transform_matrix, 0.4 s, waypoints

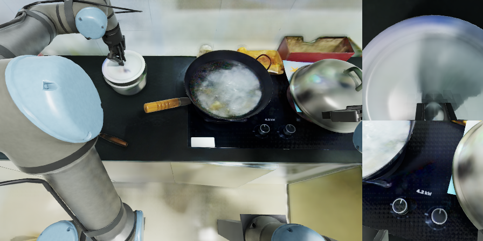R 356 -461 258, 46 21 -87, 27 -96 -9, 87. L 673 263 139, 0 1 -100, 98 -18 0, 21. Camera 81 -9 741, 45 1 -89, 1 -100 -1
right matrix: 0.848 0.271 0.456 0.356 0.193 -0.958 0.210 -0.461 0.494 -0.090 -0.865 0.258; gripper: 0.087
left matrix: 0.177 0.984 0.003 0.673 0.984 -0.177 0.006 0.263 0.006 0.002 -1.000 0.139; gripper: 0.021

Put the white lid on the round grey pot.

right matrix: 0.848 0.272 0.455 0.356 0.194 -0.958 0.211 -0.461 0.493 -0.090 -0.865 0.258
left matrix: 0.181 0.984 0.003 0.672 0.984 -0.181 0.001 0.263 0.002 0.003 -1.000 0.121; gripper: 0.000
